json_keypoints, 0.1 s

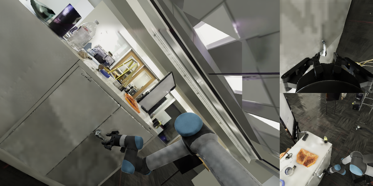R 745 -147 -288, 64 4 -77, -67 52 -53, 52. Camera 421 432 184, 59 -81 -5, -53 -43 73
{"arm": {"points": [668.3, -151.8, -195.8, 768.8, -166.0, -269.2, 720.3, -128.5, -307.4]}}

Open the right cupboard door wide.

{"arm": {"points": [679.5, -157.8, -207.9, 773.9, -167.2, -286.2, 737.6, -139.2, -314.7]}}
